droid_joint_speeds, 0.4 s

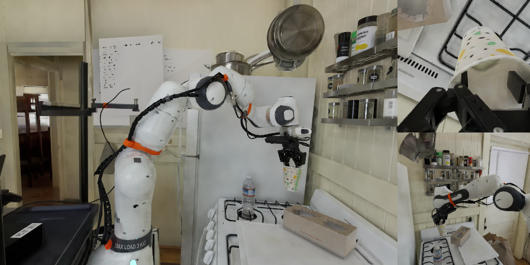R joints 10 26 6 -85 -9 119 6, 707 172 245, 16 -5 -98, -21 97 -9, 52. Camera 57 -621 488, 22 97 -9, 97 -22 5

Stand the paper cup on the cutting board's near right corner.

[-0.11, -0.34, -0.01, -0.49, 0.08, 0.19, -0.05, 0.40]
